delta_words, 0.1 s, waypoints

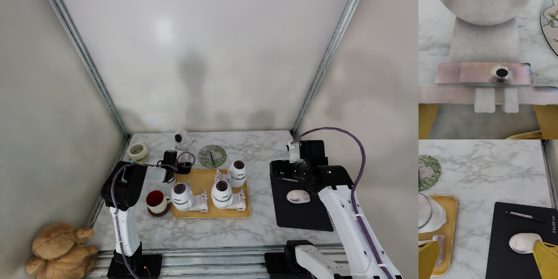R 295 582 400, -1 76 65, 100 -1 3, 93. L -190 819 591, 14 69 71, 98 -1 -17, 92. Camera 841, -2 72 69, 100 2 0

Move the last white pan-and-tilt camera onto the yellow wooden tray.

R right 0 tipaway 0 open 1 L right 1 up 8 away 9 tipaway 1 cw 1 open 1
